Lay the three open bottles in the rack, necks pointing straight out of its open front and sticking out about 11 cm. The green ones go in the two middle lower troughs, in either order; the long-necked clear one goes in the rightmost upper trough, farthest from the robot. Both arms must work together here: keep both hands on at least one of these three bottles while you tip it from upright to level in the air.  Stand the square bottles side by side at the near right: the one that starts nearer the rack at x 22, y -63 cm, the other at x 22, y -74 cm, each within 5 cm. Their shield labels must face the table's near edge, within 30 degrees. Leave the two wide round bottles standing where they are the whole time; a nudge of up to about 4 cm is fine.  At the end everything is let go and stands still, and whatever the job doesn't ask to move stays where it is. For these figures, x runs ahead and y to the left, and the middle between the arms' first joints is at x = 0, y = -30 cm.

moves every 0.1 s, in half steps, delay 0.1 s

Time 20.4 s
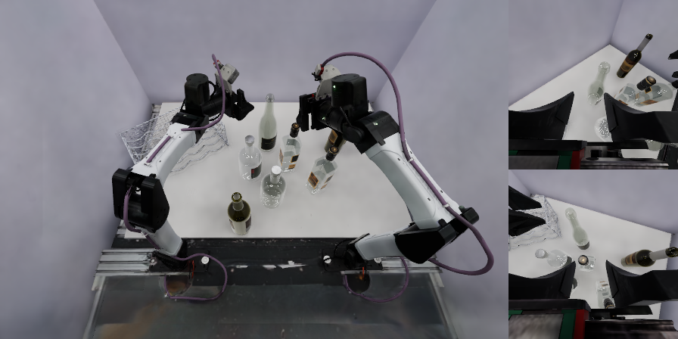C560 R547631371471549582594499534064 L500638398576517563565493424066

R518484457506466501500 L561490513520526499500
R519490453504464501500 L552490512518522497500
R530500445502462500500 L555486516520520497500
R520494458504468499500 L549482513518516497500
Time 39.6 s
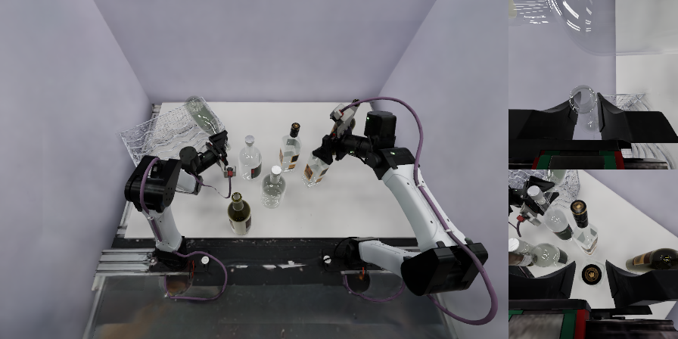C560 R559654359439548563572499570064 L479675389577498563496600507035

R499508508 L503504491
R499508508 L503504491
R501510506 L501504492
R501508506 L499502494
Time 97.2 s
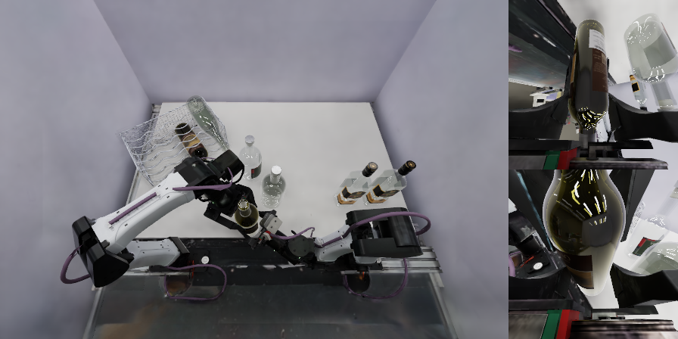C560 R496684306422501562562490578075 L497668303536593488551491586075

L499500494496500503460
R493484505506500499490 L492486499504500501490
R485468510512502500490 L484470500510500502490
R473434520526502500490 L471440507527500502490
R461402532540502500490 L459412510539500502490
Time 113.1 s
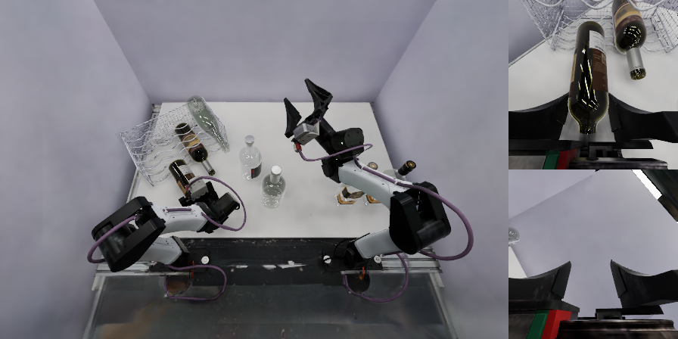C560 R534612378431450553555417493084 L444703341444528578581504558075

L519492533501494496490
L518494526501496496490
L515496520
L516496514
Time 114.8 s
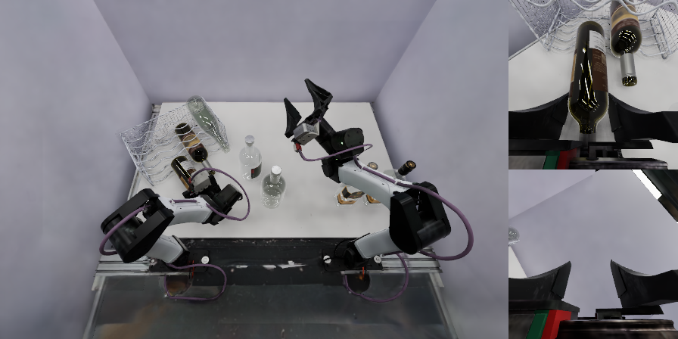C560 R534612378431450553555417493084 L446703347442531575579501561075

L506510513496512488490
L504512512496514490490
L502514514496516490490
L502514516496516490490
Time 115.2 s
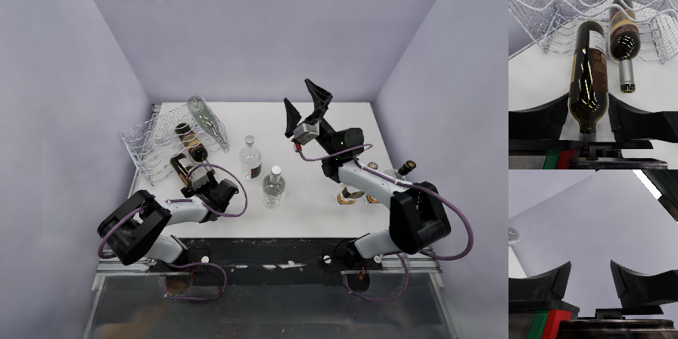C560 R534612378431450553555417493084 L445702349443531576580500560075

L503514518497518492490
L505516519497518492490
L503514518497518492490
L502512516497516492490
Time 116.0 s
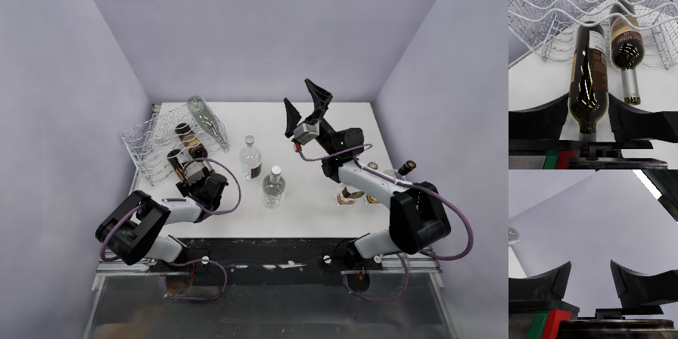C560 R534612378431450553555417493084 L441702354444531576581502559075

L496506499500504498490
L498506498
L500506498
L504506497503506495490
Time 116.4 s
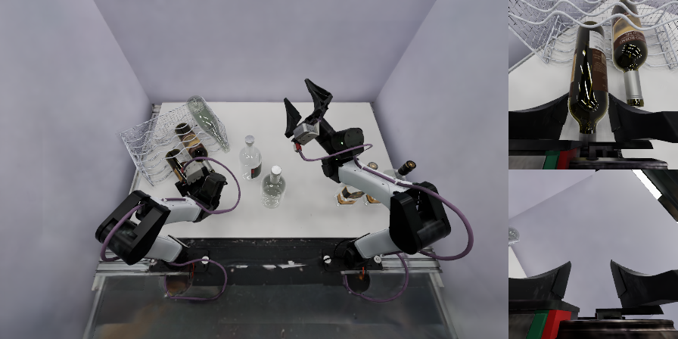C560 R534612378431450553555417493084 L439702354443531576580504559075

L506506499503506495490
L506506499503506493490
L506506499503504493490
L508506499503504493490
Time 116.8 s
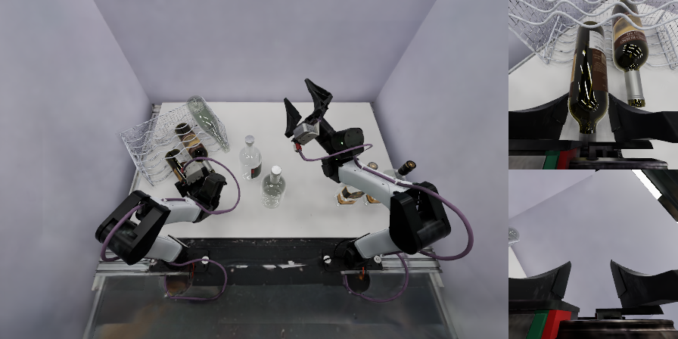C560 R534612378431450553555417493084 L439702353443531576581505559075

L508506499501504496490
L506504499501504496490
L506504501
L506504499
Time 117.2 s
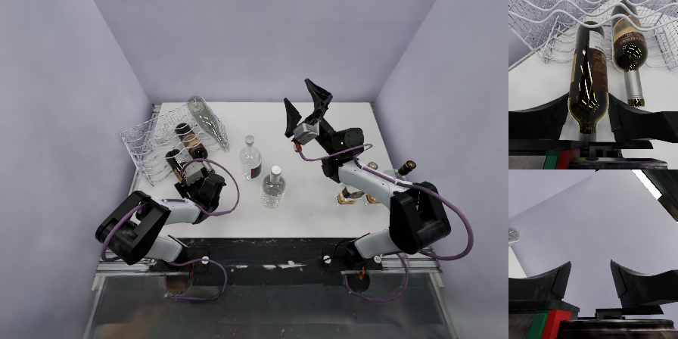C560 R534612378431450553555417493084 L439702353443530577581502559075

L506504499
L502502500
L502502498
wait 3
L501510506496506499490
L504518512493512497490
L500514524495514497490
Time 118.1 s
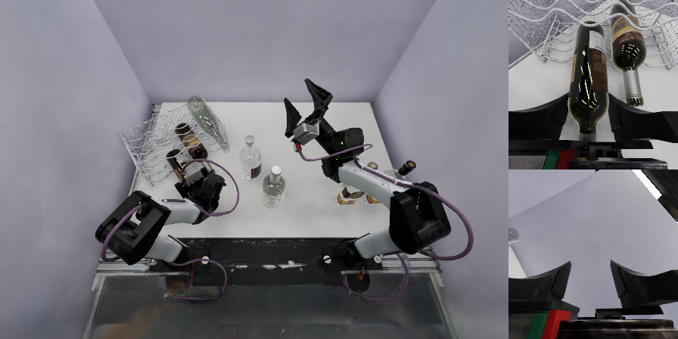C560 R534612378431450553555417493084 L440703354444531577581502558075

L496510537497516494490
L492502556499518494490
L490496568501522496490
L485494573504522497490
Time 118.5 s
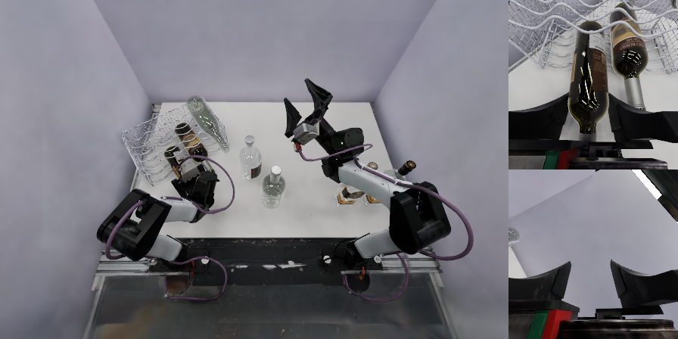C560 R534612378431450553555417493084 L436702358446531578582500557075

L482492578504522497490
L482492578504518497490
L483492575502516500490
L490492566502514500490
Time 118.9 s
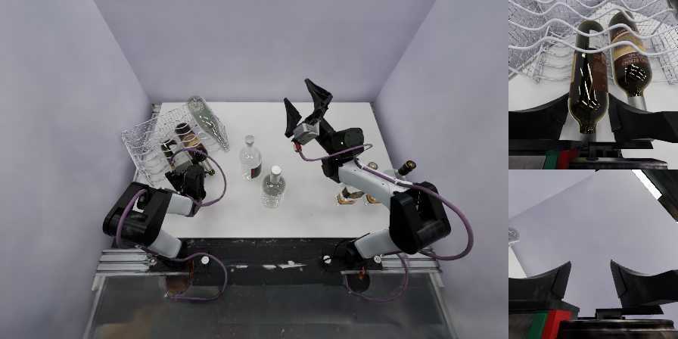C560 R534612378431450553555417493084 L429702367450531581585499553075

L492498554498510500490
L493504544496508499490
L492508540494506499490
L493510533492506499490
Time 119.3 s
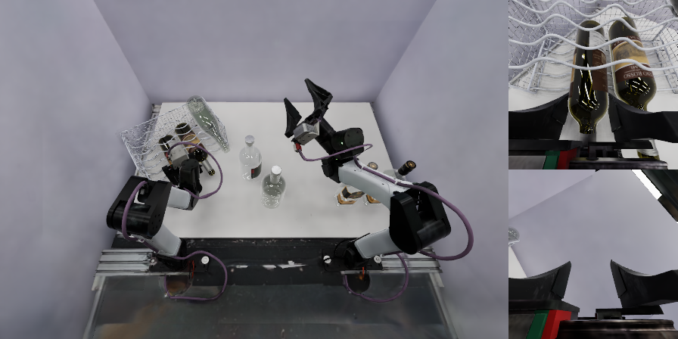C560 R534612378431450553555417493084 L427702371450531581585500553075

L494508529492504499490
L494508525492502499490
L490506524492500499490
L488504524494498499490
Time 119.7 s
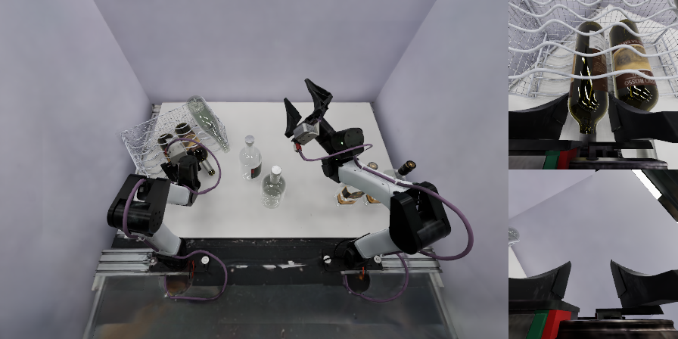C560 R534612378431450553555417493084 L425702374450533580585500553075

L489504520
L493504517
L494506515
L494504515
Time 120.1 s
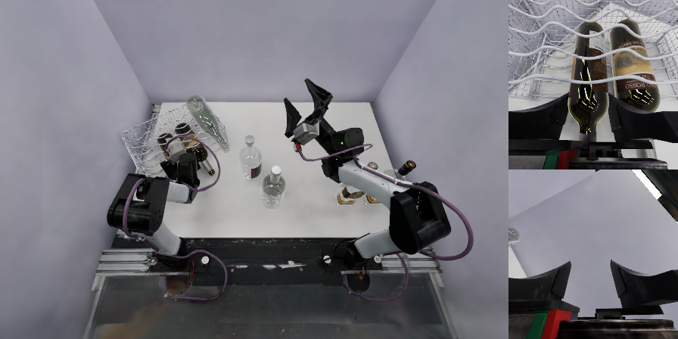C560 R534612378431450553555417493084 L425702375449534579584501554075

L494504515
L494504513
L496504511
L499506506
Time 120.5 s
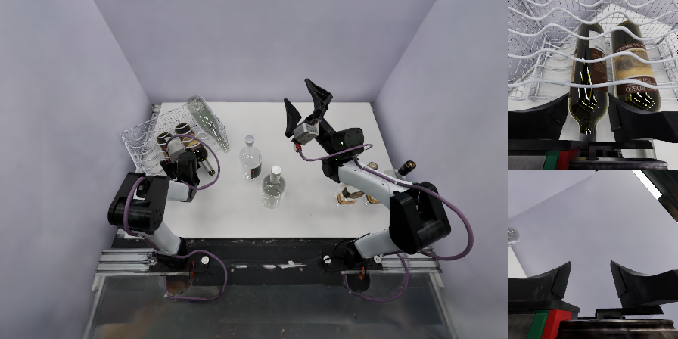C560 R534612378431450553555417493084 L424702376449534579584501554075

L500504502
L502504502
L504504499
L504504499
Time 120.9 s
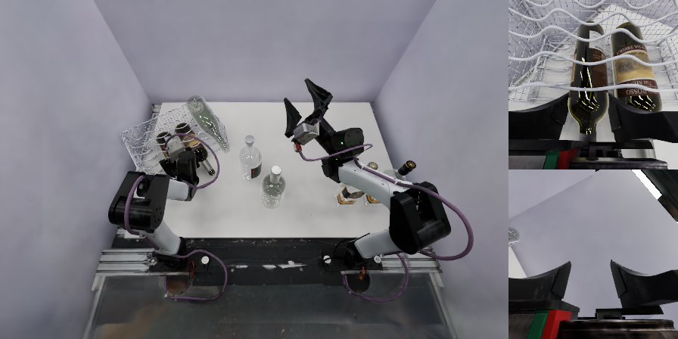C560 R534612378431450553555417493084 L423702377448534579584501555075

L504504499
L504504499
L504504499
L504504499
L504504499
L502504500
L503518491492502499490
L503532483486502500490
L502546475480502501490
L503556467474504502490
L505556467474504502514
L505556465474504502511
L506554463474504502510
L504546461476502502500
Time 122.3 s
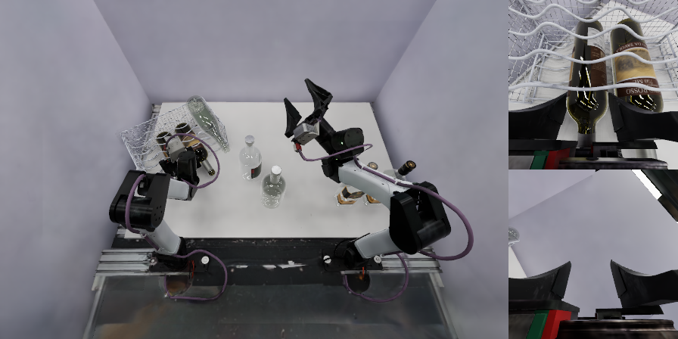C560 R534612378431450553555417493084 L424703377449535579584502554084

L512532446478502503500
L521524428478502503500
L533508410480502503500
L539494399484500504500
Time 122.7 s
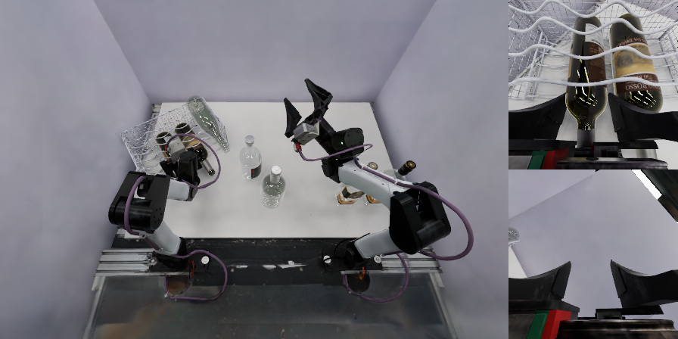C560 R534612378431450553555417493084 L426704374451538578585503552084

L529458411494494503500
L519432424500490502500
L510420434502488502500
L505416443503486504500
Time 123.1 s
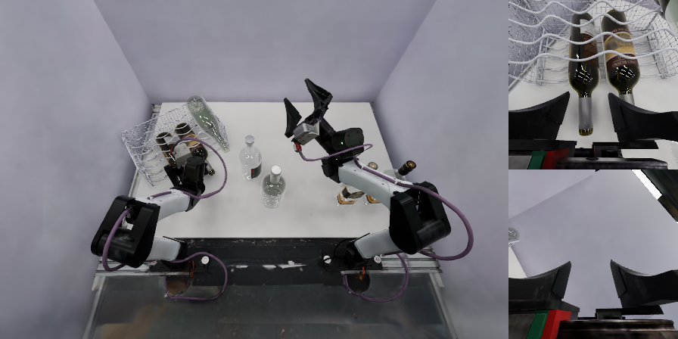C560 R534612378431450553555417493084 L434694364454538580587503549085

L502418459505486503500
L497422470507486503500
L488452474502488502500
L486478478500490502500
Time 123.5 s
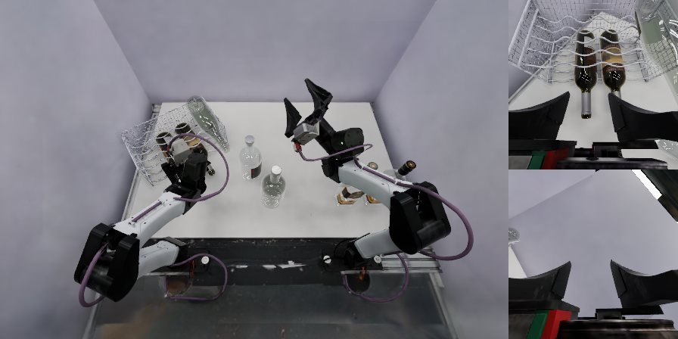C560 R534612378431450553555417493084 L436682361452535580586501551085

L487494482498492502500
L490496485500492502500
L492492489502492502500
L493490491504492501500
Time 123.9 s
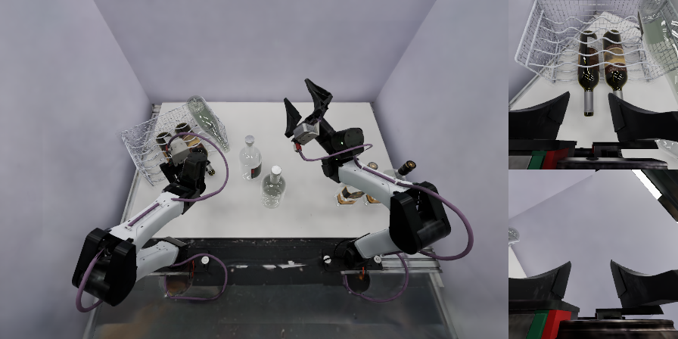C560 R534612378431450553555417493084 L435682359450536579585503553085

L495490493504494501500
L497490496
L500492498
L500496500
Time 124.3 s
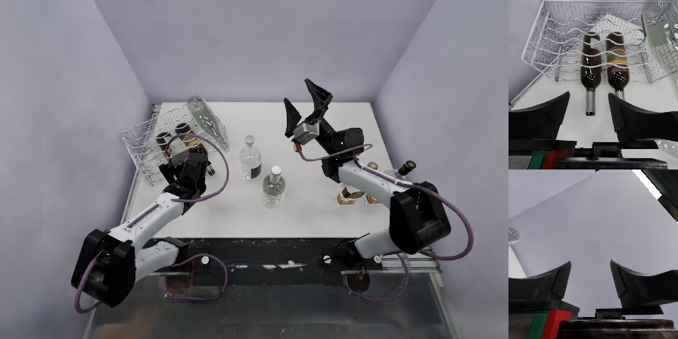C560 R534612378431450553555417493084 L435681359448535578584502555085

hold
hold
hold
hold
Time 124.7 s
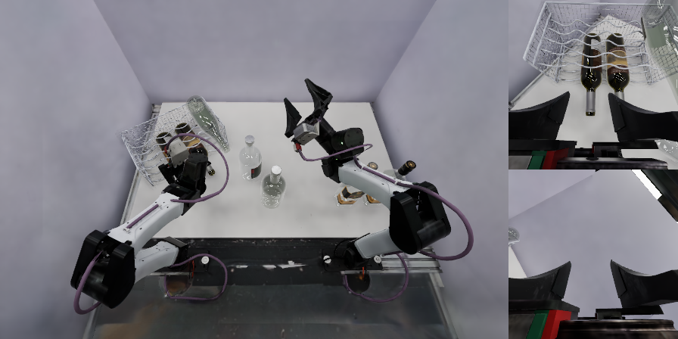C560 R534612378431450553555417493084 L435680359447534578583502555085

hold
hold
hold
hold
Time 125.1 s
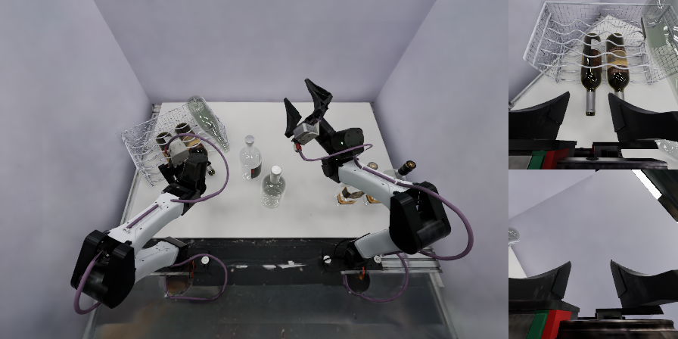C560 R534612378431450553555417493084 L435680359447534578583502555085

hold
hold
hold
hold
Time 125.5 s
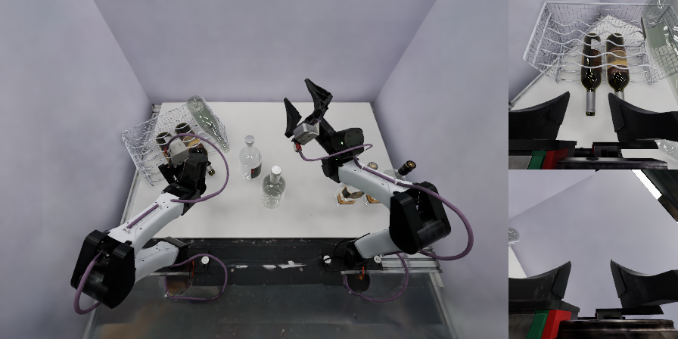C560 R534612378431450553555417493084 L435680359447534578583502555085

hold
hold
hold
hold
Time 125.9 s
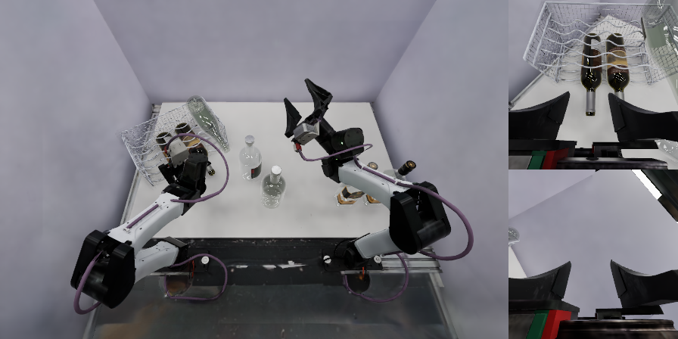C560 R534612378431450553555417493084 L435680359447534578583502555085

done
